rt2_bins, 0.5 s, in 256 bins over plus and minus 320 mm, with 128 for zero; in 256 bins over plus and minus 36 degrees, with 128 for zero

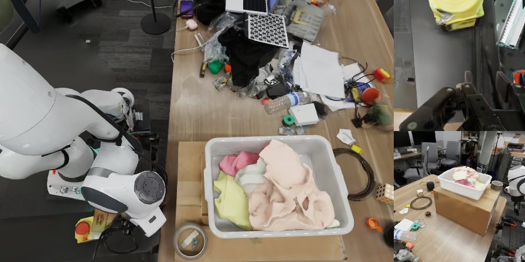R 145 -157 159, -34 0 -94, 1 100 -1, 30. Camera 357 -295 1008, 3 46 -89, 100 -4 1

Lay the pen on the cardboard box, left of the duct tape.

0 124 128 116 128 128 128 170
